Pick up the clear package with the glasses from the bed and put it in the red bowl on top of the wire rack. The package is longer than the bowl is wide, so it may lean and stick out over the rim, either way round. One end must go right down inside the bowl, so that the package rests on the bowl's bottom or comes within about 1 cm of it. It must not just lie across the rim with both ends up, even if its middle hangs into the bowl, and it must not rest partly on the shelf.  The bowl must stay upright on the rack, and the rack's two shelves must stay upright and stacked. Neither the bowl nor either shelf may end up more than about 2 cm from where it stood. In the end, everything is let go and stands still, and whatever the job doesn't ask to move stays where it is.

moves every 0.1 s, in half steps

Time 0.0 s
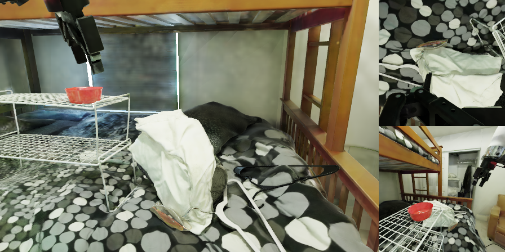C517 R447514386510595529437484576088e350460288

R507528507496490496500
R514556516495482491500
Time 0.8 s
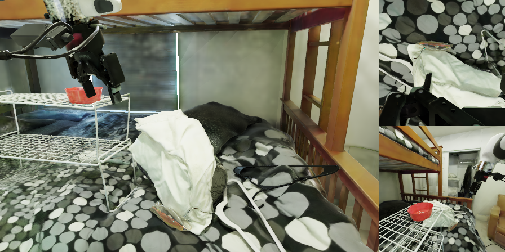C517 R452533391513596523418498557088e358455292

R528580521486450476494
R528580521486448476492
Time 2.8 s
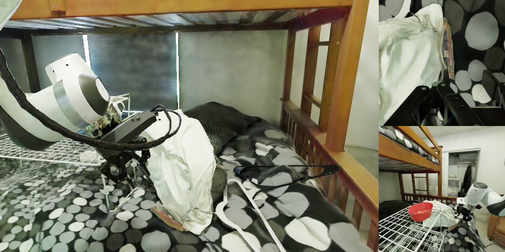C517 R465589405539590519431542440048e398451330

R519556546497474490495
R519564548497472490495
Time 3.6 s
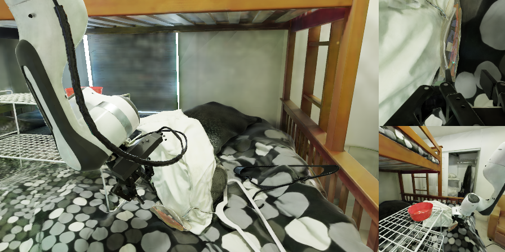C517 R467607415539589522443542429043e416461344

R513522528
R513518526
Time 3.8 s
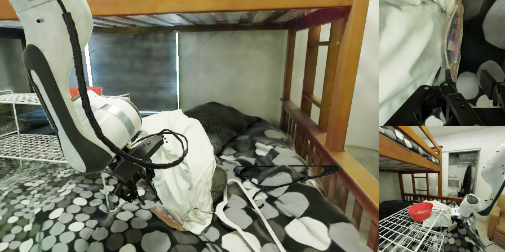C517 R468609416539589522443542429043e418463346

R512518523
R510516521
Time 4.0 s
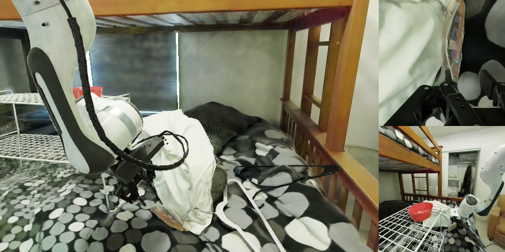C517 R468610417539589522443542429043e419463346

R510516519
R510514519
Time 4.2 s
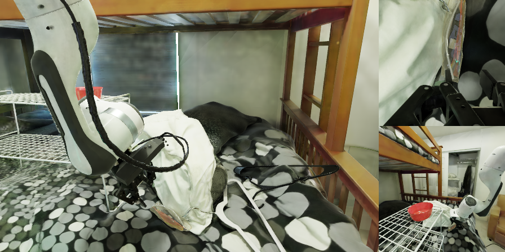C517 R468612418539589522443542429043e420465348

R510514519
R508510515
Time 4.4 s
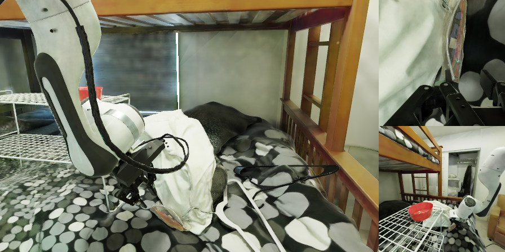C517 R468613419539589522443542430043e421465348

R509504513
R509500509
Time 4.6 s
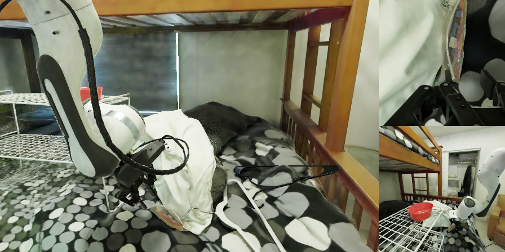C517 R468614419539589522443542429043e421466349

R509496509
R509496507
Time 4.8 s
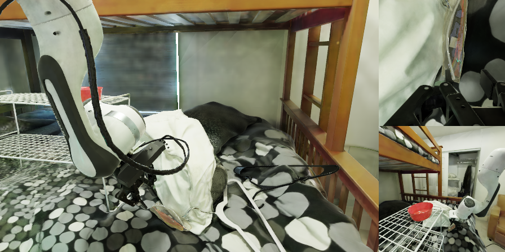C517 R468614420539589522443542430043e421466349

R507496507
R506496505
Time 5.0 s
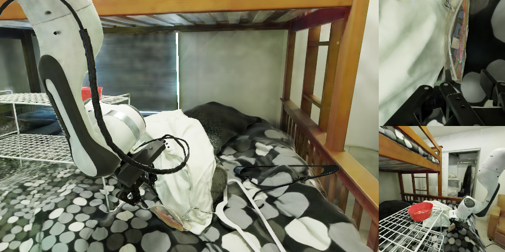C517 R469613420540589522443543430043e421466349

R504498504
hold
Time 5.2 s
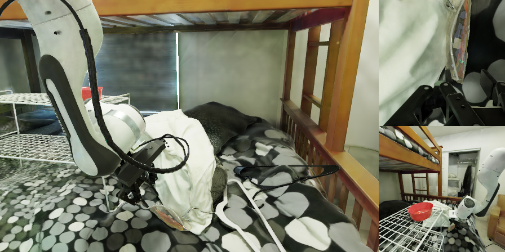C517 R469613420541589522443544430043e421466349

hold
hold
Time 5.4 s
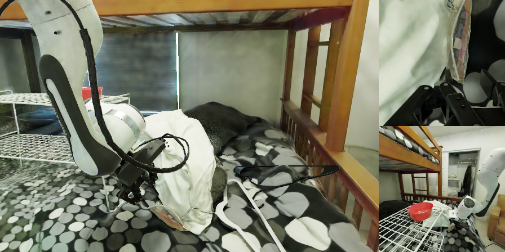C517 R469613420541588522443544430043e421466349

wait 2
R501514506500498498500
R505528513
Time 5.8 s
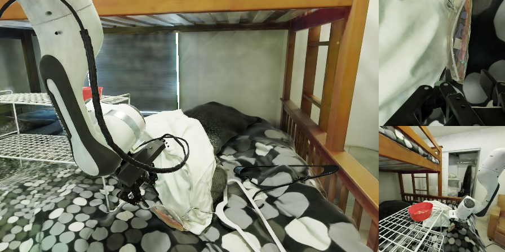C517 R469614421542588523444544430043e422467349

R510540519502498496500
R512546521504498496500
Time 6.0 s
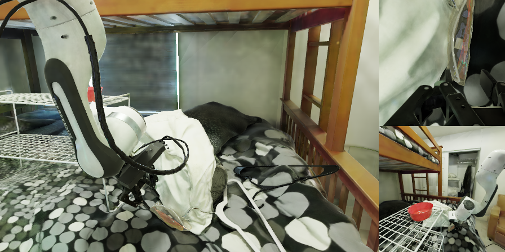C517 R470615421542588523445545430043e423468350

R510538517
R511534513
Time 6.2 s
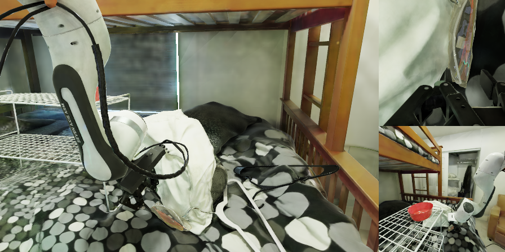C517 R470619423544587524446547430043e425470352

R513530509
R513524507
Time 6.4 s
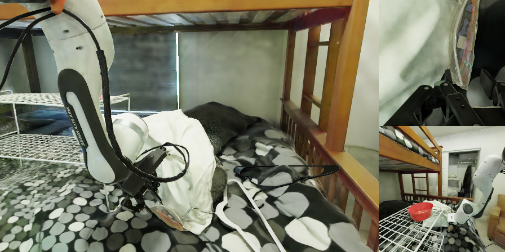C517 R471621424544587524446547430043e426472353

R512522503
R510522499
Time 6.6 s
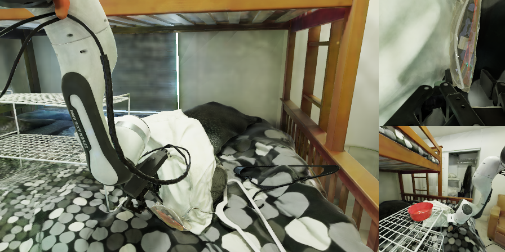C517 R472623424544587525446547430043e427474354

R506520497
R507520495
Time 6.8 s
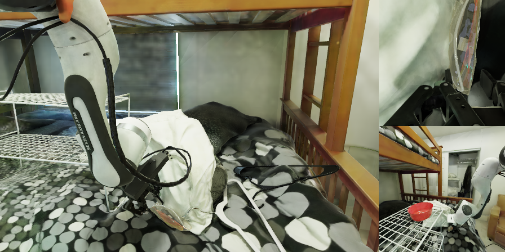C517 R472624424544587525446547430043e428475354

R505520494
R504514496
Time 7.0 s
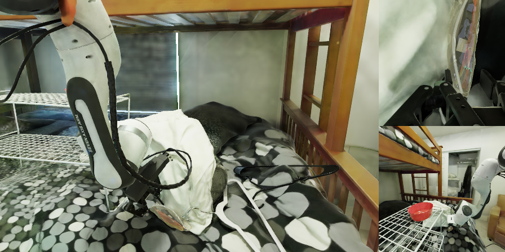C517 R473625424544587525446547430043e429476355

R502508496
R500504496
